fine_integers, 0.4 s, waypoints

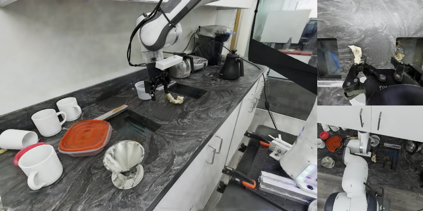R 568 83 73, -19 -2 -98, 0 100 -2, 87. Camera 134 575 402, 59 -64 -50, -75 -66 -4
56812,8326,7267,-75,-29543,274,8749

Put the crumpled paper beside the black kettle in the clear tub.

57443,-739,8960,3354,-28224,508,8753
